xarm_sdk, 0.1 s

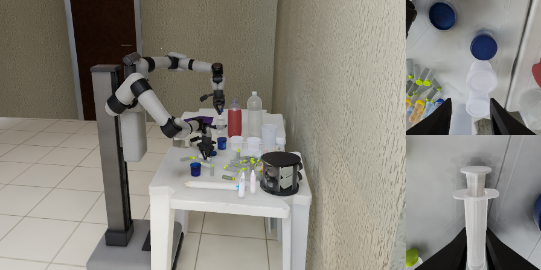R 361 102 14, -1 -1 -100, 58 82 -1, 17. L 427 253 241, 9 0 -100, 0 100 0, 37. Camera 515 -1759 832, -9 94 -34, 100 9 0
right.set_servo_cartesian([360.7, 102.3, 13.7, -179.4, 0.0, 144.6])
right.set_gripper_position(158)
left.set_servo_cartesian([426.5, 252.9, 241.2, -179.9, 5.1, -179.9])
left.set_gripper_position(348)

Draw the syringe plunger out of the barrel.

right.set_servo_cartesian([360.8, 102.3, 13.8, -179.4, 0.0, 144.7])
right.set_gripper_position(100)
left.set_servo_cartesian([426.6, 252.9, 241.2, -179.9, 5.1, -179.9])
left.set_gripper_position(339)
